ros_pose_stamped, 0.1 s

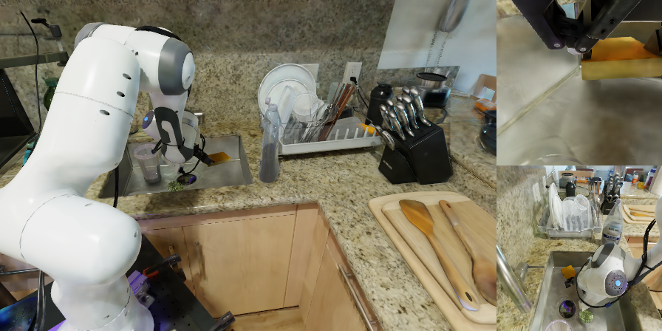R 563 415 101, 65 -1 -76, -9 -99 -7, 56. Camera 9 -397 739, 57 59 -57, 72 -70 0
pose: {position: {x: 0.5635, y: 0.4154, z: 0.1015}, orientation: {x: -0.935, y: 0.056, z: -0.349, w: 0.017}}
gripper: {position: 0.0560}

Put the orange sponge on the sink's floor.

pose: {position: {x: 0.5826, y: 0.4162, z: 0.0568}, orientation: {x: -0.940, y: 0.058, z: -0.335, w: 0.034}}
gripper: {position: 0.0165}
